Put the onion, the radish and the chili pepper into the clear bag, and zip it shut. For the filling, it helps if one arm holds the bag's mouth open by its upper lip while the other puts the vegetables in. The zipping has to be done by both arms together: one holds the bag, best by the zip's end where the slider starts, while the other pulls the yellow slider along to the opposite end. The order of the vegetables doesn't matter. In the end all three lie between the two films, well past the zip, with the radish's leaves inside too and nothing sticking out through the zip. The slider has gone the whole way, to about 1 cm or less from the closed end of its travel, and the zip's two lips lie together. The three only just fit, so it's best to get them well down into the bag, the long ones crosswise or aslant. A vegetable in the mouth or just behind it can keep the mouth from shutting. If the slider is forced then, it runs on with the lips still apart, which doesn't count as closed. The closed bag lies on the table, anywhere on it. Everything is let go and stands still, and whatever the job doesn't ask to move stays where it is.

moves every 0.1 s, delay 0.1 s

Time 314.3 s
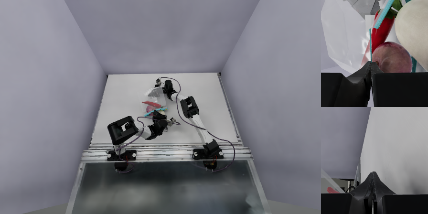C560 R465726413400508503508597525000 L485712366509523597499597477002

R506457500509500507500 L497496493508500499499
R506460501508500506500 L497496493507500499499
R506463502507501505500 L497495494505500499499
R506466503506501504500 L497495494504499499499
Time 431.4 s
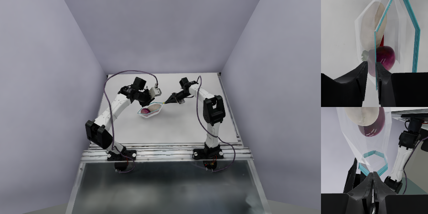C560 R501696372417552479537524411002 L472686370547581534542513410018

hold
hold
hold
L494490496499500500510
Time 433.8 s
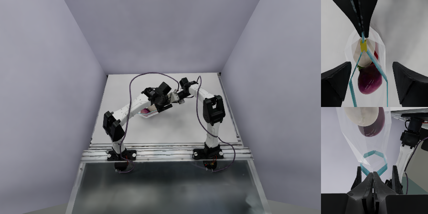C560 R501696372417551479537524410002 L493690368527588539538528412057

L493503505502498501482
L493504504502498501471
L493503502501498501482
L493503502501498500471
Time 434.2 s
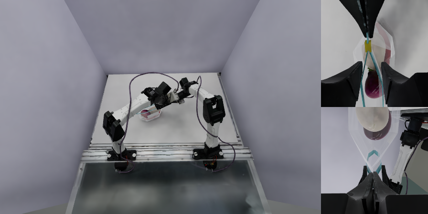C560 R501696372417551479537524411002 L493690369526587541539529413024

L492503502501499500482
L493503501501499500491
L493503500
L493503500
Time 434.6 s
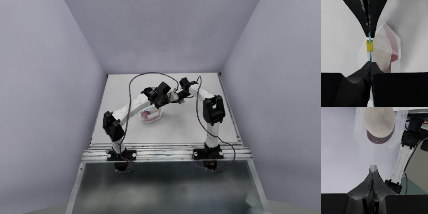C560 R501696372417551479538525411002 L492690369526587541540529413002

L493503500
L494502500500500501514
L494502500500500502514
L495502500500500502512
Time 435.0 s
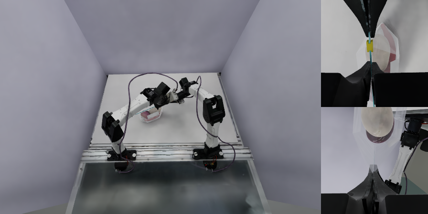C560 R501696372417551479538525411002 L492690369527587542541529413008

L496501500
L498499500
L499498500
L499498500
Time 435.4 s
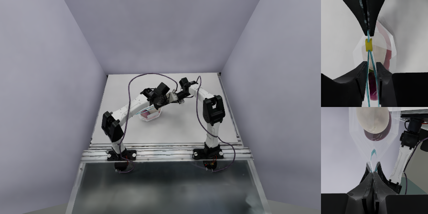C560 R501696372417551479538525411002 L491691369526587541540529413015

L499497500501499500515
L499498500501499500515
L500498500501499500511
hold
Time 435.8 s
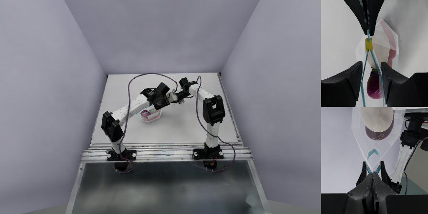C560 R500696372417551479538525411002 L491691369526587541540529413030

hold
hold
L503487497
L506475494
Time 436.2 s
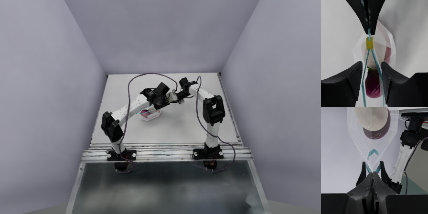C560 R500696372416551479538525411002 L491691369526587542540530413030

L518468497500500499492
L530467502500500499492
L527485502498500500494
L517508498495500504500
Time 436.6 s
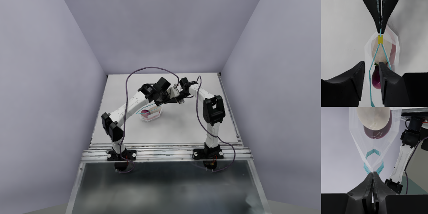C560 R500695372416551479537525411002 L495677370529584546541533415022

R501503501 L504520494493499505500
R501503501 L504515496495499504500
R501503500 L507512498496500502500
R500503500 L508511499497500501500
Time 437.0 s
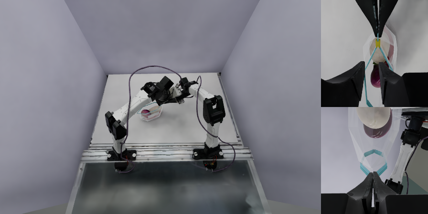C560 R500695372416550479537525411002 L495678369526586544541531414022

R500503500 L508510500
R500502500 L507506499
R501502501 L505501500
R501502501 L503499500
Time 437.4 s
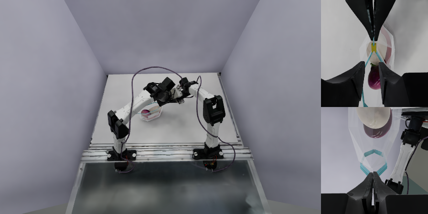C560 R500695372416550479537525411002 L497681369524587542541530414022

R500502501 L502498501
R500502500 L502499501
R500502500 L502499501
R501502501 L502499501
R500502500 L502499501
R500502500 L502499501
R500502500 L502499501
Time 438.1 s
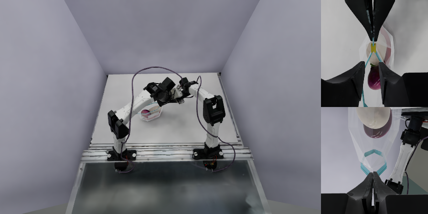C560 R500695372416550479537525411002 L497681369525587542541530414022

R501502501 L501499501
hold
hold
hold
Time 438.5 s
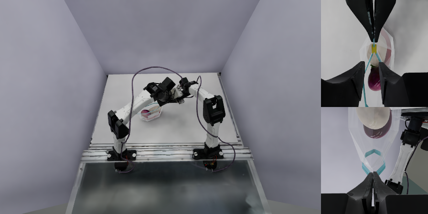C560 R501695372416551479538525411002 L497681369525587542541530414022

hold
hold
hold
hold
